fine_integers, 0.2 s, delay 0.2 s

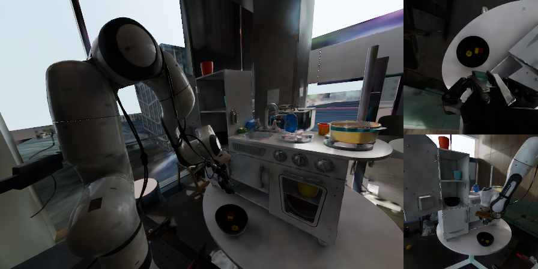R 461 -68 231, 13 -26 -96, 92 40 2, 39. Camera -75 -370 681, 75 61 -24, 60 -79 -11
46109,-6842,23095,15854,24038,-2104,3909

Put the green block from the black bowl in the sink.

48162,-9695,35248,18772,22849,-1086,36
